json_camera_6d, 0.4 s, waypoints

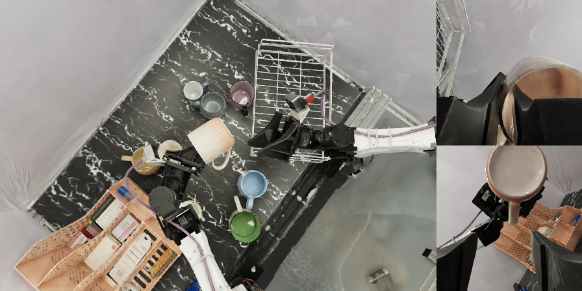R 100 0 732, -95 -11 -31, -24 -41 88, 61. L -34 -7 748, 33 -93 17, -9 -22 -97, 9. Camera 1057, 0 -13 -99
{"right": {"position": [0.100, 0.000, 0.732], "rotation": [0.220, -0.907, -0.359, -0.239, -0.407, 0.882], "gripper": 0.061}, "left": {"position": [-0.034, -0.007, 0.748], "rotation": [-0.939, -0.305, 0.159, -0.095, -0.215, -0.972], "gripper": 0.009}}

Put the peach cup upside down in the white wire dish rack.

{"right": {"position": [0.061, 0.007, 0.725], "rotation": [0.213, -0.925, -0.314, -0.257, -0.363, 0.896], "gripper": 0.060}, "left": {"position": [-0.033, -0.006, 0.746], "rotation": [-0.939, -0.307, 0.154, -0.090, -0.213, -0.973], "gripper": 0.000}}
